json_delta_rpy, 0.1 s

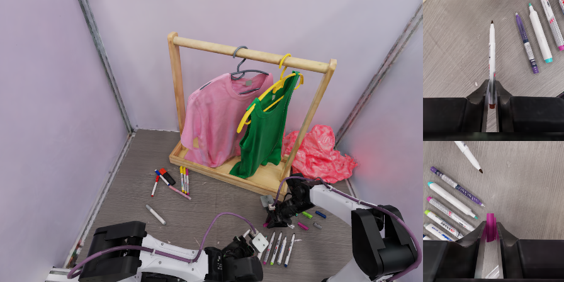R 239 -146 54, -17 71 -69, 98 19 -5, 13. L 138 -15 70, 70 -34 -63, -64 -70 -33, 9. Camera -104 59 864, 68 4 -73, 7 -100 1

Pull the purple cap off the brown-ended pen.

{"right": {"position": {"x": 0.9, "y": -4.5, "z": -2.3}, "rotation": {"roll": 0.3, "pitch": -0.2, "yaw": -4.2}, "grip": 0.00}, "left": {"position": {"x": 0.7, "y": -5.9, "z": -1.3}, "rotation": {"roll": -1.8, "pitch": 0.9, "yaw": 1.5}, "grip": 0.00}}
